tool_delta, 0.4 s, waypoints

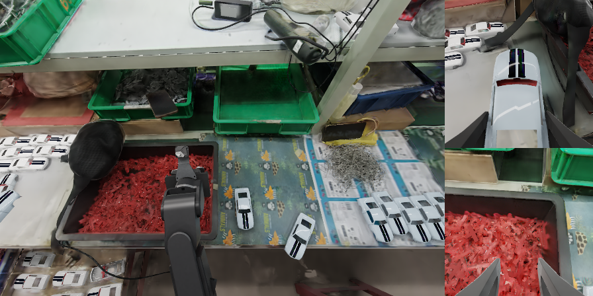R -103 478 216, -7 64 77, 100 0 9, 35. L -615 464 73, 23 56 80, 96 3 -29, 51. Camera 634, -3 85 52, 100 4 0

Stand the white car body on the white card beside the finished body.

R471502575468489530502 L428385567521498482487
